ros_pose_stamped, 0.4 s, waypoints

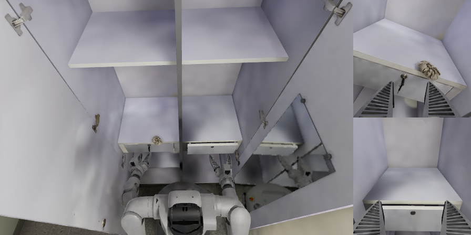R 363 -254 163, 94 1 -34, 1 -100 1, 119. L 431 277 61, 87 -11 -47, 6 -94 34, 66. Camera -144 10 1375, 57 2 -82, -1 -100 -3
right_pose: {position: {x: 0.3632, y: -0.2540, z: 0.1633}, orientation: {x: -0.819, y: -0.007, z: -0.573, w: 0.002}}
right_gripper: {position: 0.1192}
left_pose: {position: {x: 0.4307, y: 0.2766, z: 0.0607}, orientation: {x: 0.851, y: 0.113, z: 0.496, w: 0.133}}
left_gripper: {position: 0.0659}

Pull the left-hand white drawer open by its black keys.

left_pose: {position: {x: 0.5080, y: 0.2837, z: -0.0285}, orientation: {x: 0.881, y: 0.086, z: 0.436, w: 0.160}}
left_gripper: {position: 0.0339}
